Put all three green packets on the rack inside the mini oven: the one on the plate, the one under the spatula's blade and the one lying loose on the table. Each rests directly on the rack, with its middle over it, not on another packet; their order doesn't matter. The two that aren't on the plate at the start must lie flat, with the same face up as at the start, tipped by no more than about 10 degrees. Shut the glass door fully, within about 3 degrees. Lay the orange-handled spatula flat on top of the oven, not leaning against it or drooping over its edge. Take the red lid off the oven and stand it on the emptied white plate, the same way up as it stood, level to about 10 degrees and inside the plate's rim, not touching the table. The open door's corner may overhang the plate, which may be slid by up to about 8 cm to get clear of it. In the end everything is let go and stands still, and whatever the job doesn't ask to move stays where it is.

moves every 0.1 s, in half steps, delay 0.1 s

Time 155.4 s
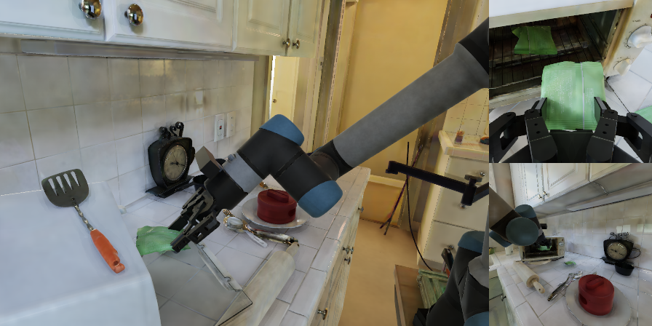C518 R470582384432571482474500597055

hold
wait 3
R479506494
R459512489
R423524479
R403530474
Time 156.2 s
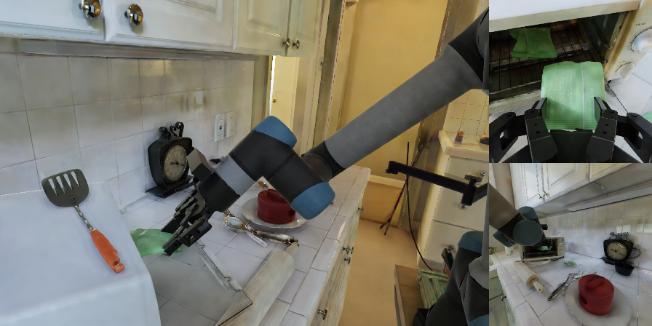C518 R466583383432571482474500597055

R398530471
R410526474499498502490
R431520480
R444516485
R459510489
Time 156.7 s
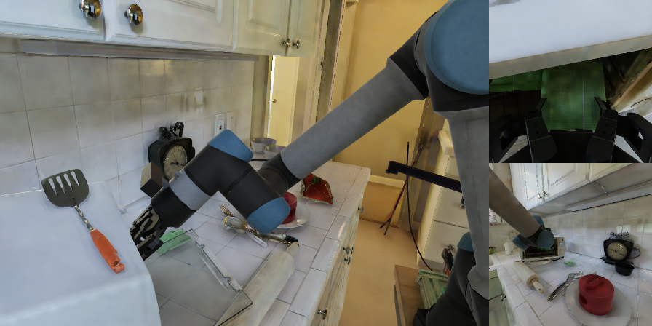C518 R446589377432570481473500596055

R463510490
R479506494
R490504497
hold
hold
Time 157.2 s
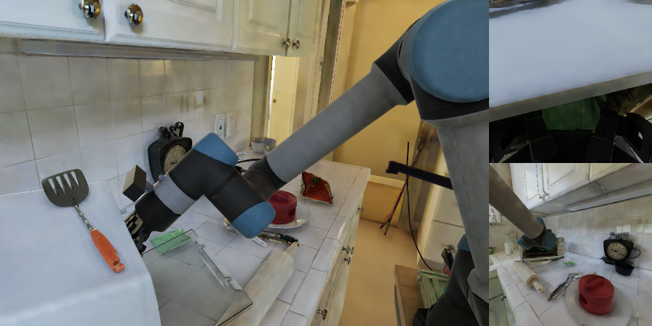C518 R440590376432570481473500596055

R502502501501500498516
R500500500501500498516
R500500500500500500516
R500494500499500502513
R515490504
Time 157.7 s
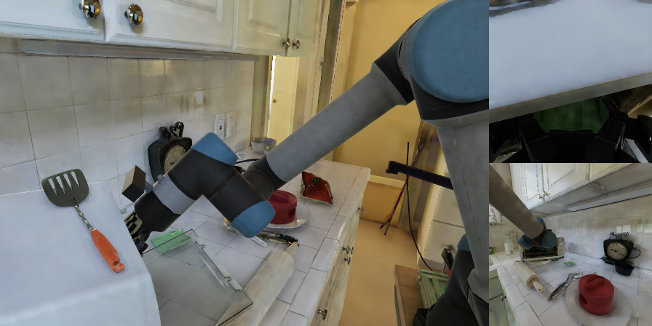C518 R440591376432571481473500596071

R531482508
R560462516
R579444523
R586440533502498501500
R578442539502494501500
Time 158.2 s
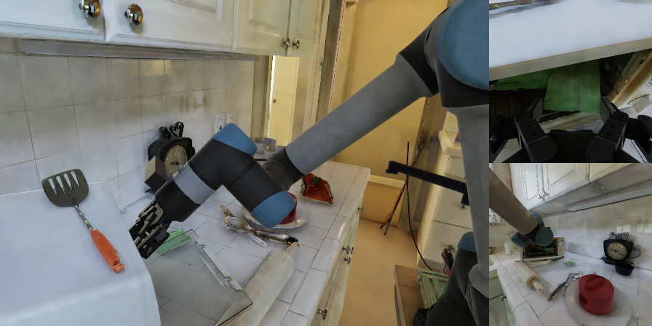C518 R451585379432571481473501596071

R554458568501484502500
R535472592499474502500
R520492621499472504500
R516500633499476502500
R516512643501482502500
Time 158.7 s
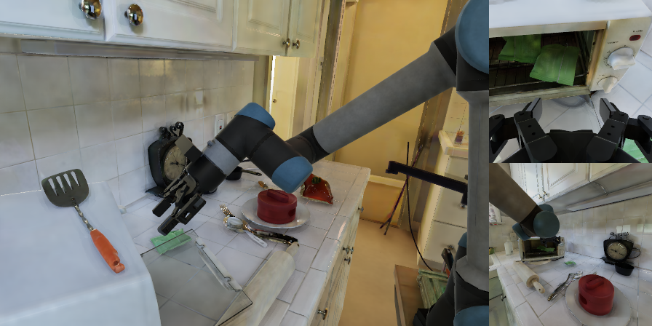C518 R461580397435570471459501591071

R515518645501484502500
R515534637499484502500
R514544628499484502500
R514564597500484500500
R513572570500486500500
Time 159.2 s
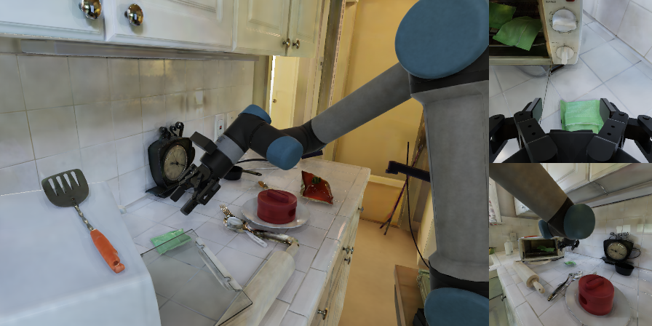C518 R464587428439570462448500585071

R511564536498488499500
R507548520500492500500
R504524507
R501512504
hold
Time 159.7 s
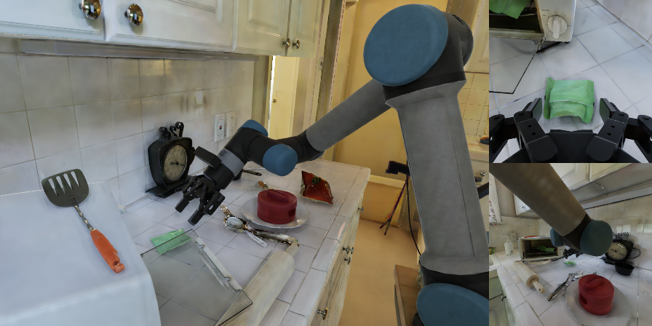C518 R466597435442570458442500581071

hold
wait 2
R497514497498500499514
R490526491498502499514
R481544485500502500513
R476554481
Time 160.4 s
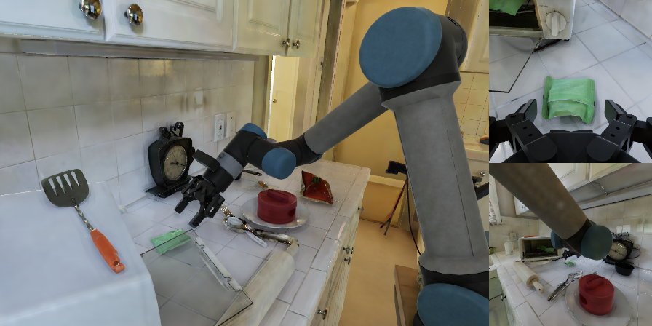C518 R465600434441569458442500582084

R478552482
R483544485
R487532488
R489528489
R494516492
